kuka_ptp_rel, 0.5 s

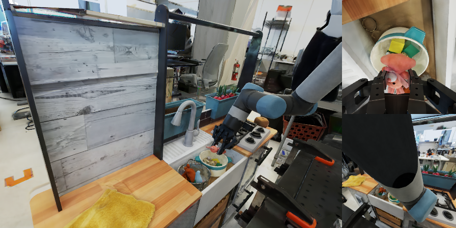R joints -211 -32 96 -147 -67 73, 640 -114 14, 11 39 -91, -96 27 0, 32. Camera 327 458 429, 68 -61 -40, -64 -77 9

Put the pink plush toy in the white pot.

PTP_REL {A1 0.14, A2 3.65, A3 -1.76, A4 -1.95, A5 0.02, A6 0.15}
GRIP(0.1)
